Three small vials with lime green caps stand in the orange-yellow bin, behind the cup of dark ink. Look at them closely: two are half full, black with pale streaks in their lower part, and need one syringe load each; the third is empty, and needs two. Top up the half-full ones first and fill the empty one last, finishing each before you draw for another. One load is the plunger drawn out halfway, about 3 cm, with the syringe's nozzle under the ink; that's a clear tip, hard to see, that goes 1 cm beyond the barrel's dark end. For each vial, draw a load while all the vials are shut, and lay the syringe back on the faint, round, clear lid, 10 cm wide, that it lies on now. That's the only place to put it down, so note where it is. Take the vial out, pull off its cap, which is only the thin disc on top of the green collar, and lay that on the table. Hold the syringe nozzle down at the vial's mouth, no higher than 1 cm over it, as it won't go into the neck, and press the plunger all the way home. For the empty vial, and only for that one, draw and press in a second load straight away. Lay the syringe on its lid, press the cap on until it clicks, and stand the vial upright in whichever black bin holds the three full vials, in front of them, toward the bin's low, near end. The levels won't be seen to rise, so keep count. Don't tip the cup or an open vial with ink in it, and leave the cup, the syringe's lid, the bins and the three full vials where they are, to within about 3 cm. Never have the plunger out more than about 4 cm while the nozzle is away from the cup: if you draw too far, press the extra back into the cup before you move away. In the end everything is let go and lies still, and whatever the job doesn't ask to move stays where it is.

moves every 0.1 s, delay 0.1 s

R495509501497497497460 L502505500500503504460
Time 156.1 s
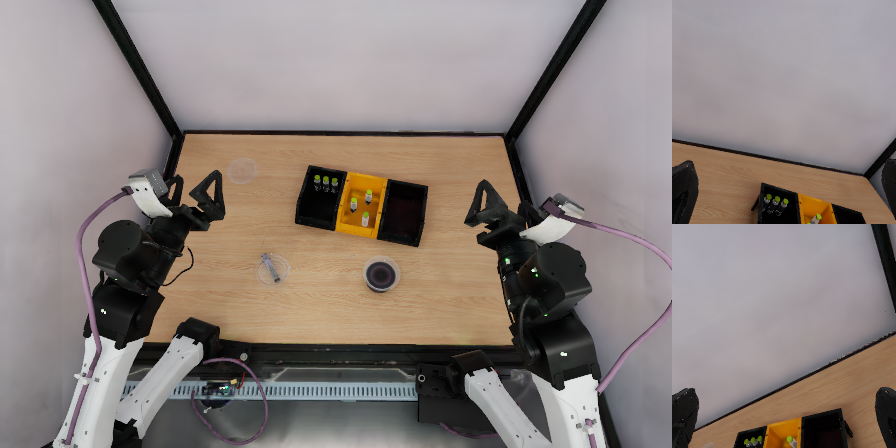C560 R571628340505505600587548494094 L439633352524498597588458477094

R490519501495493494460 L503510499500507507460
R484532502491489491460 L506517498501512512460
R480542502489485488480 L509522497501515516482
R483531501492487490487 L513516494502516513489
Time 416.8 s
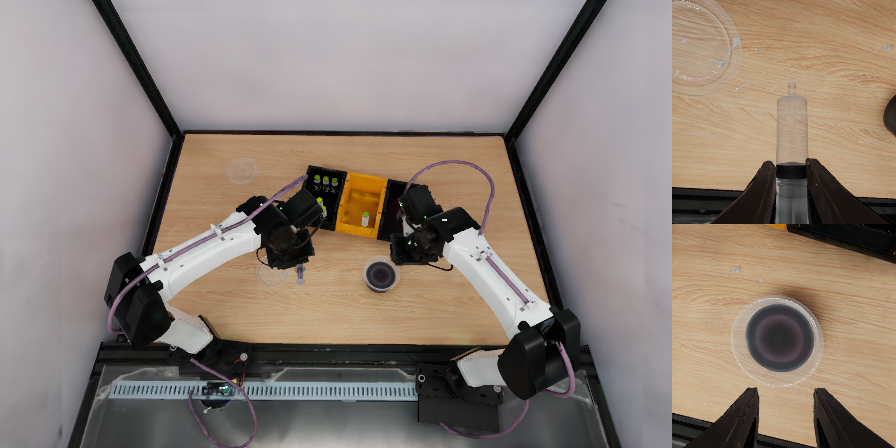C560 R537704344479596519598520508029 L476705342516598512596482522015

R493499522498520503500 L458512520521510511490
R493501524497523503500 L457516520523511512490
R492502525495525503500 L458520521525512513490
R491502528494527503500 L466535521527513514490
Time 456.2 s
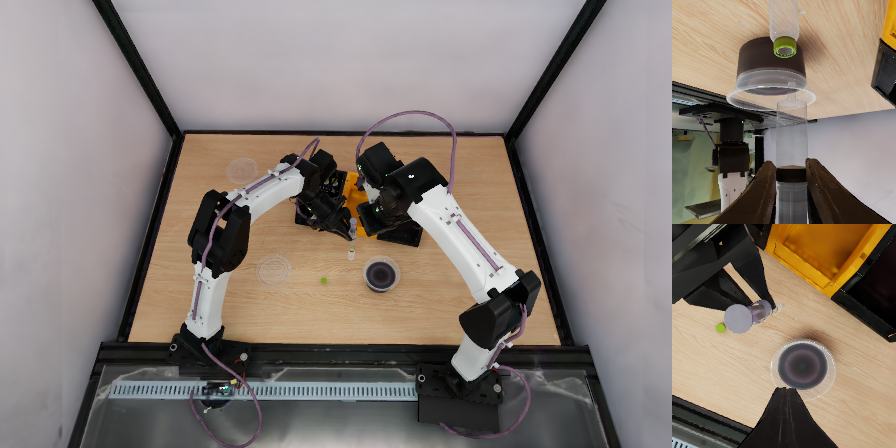C560 R521683354484597521591506541000 L511710360567562458555497584015

hold
hold
hold
hold
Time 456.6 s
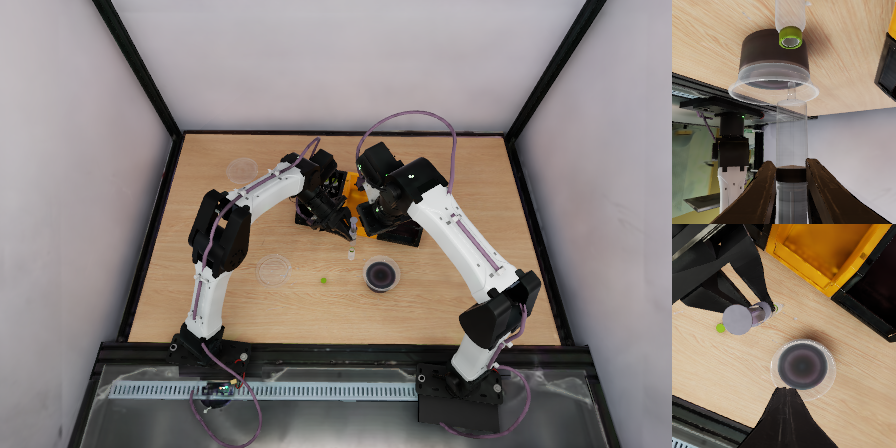C560 R521683354484597521591506541000 L512709360567561457554499584015

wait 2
R495502503 L500503501
R489504507 L500506501
R483506511 L500508501
R482508512 L500509501
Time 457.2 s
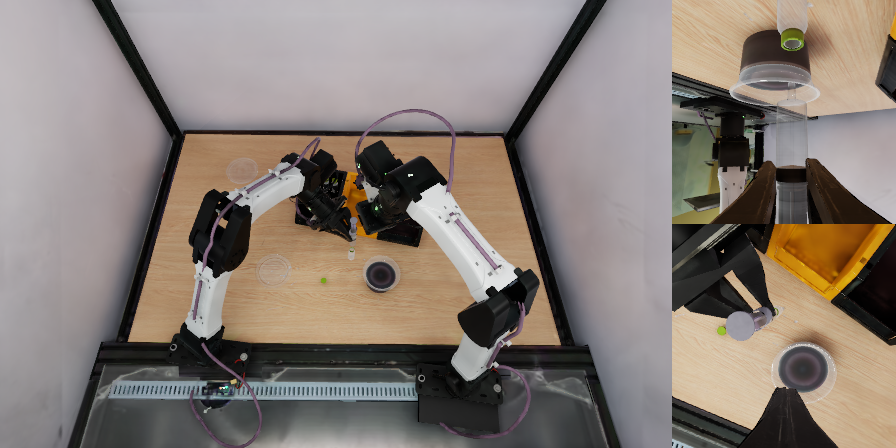C560 R520683355484596522591506541000 L512710360567561457554500584015

R483508509 L500509501
R486506507 L500510501
R488503507 L499511500
R489502507 L499511500
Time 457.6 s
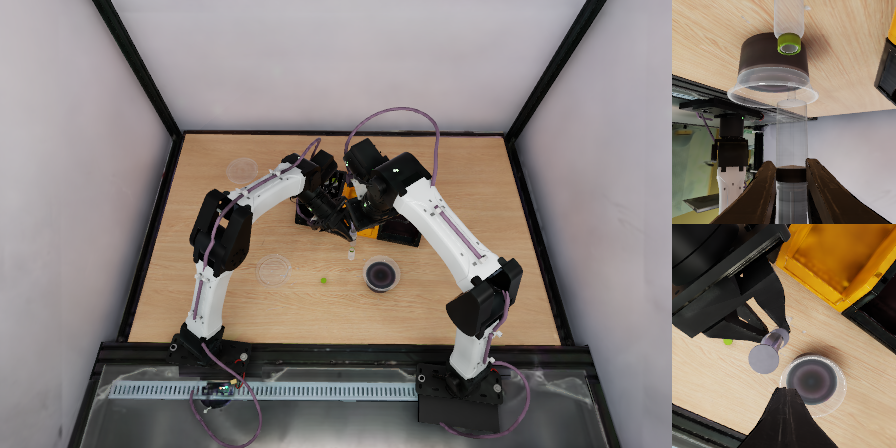C560 R515685358484597520591506541000 L512710360567561457554499584015

R490503506 L498512499
R491505505 L498512499
R492505505 L498512499
R492504505 L498511499
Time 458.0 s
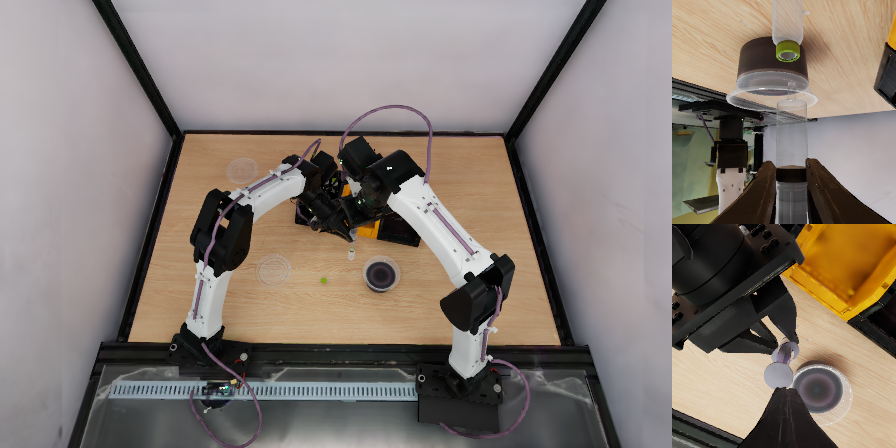C560 R512686360484596521591507541000 L512712360567561457554499584015

R494503504 L499510500
R497502502 L498509499
R499502500 L498508499
L498508499
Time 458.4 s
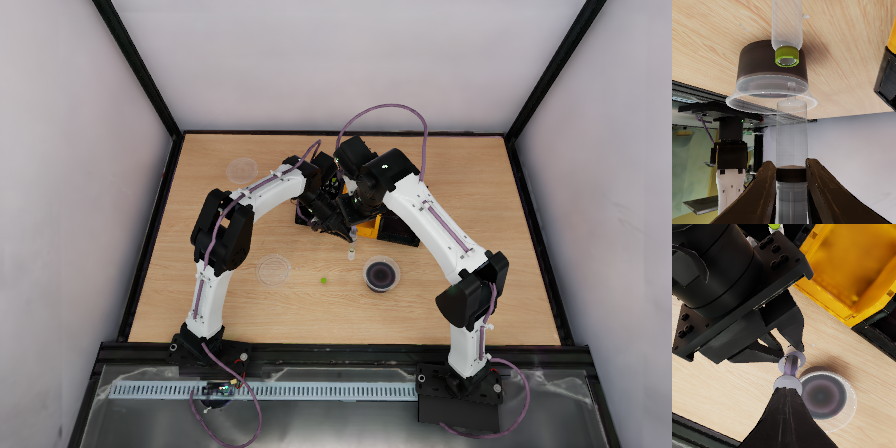C560 R511686361483596521591507541000 L512712360567561457554499584015

R500502500 L498508499
L498506499
L499503500
hold
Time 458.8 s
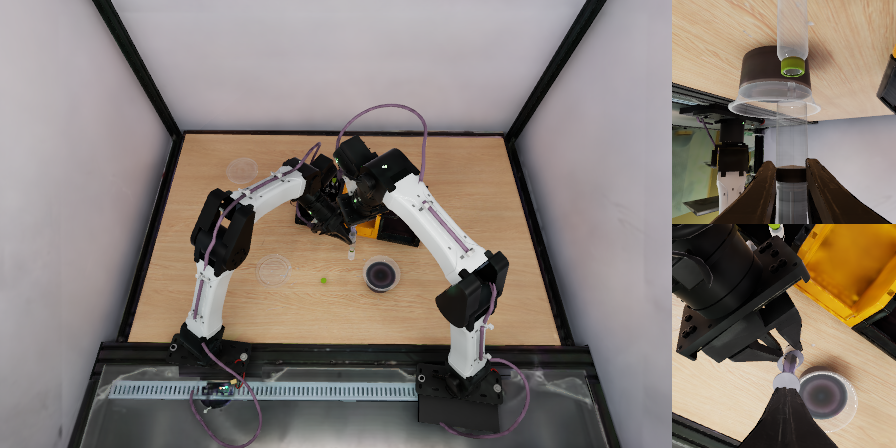C560 R510686361483596521591507541000 L512714360567561457554500584015

R501502500
R501502501
hold
hold
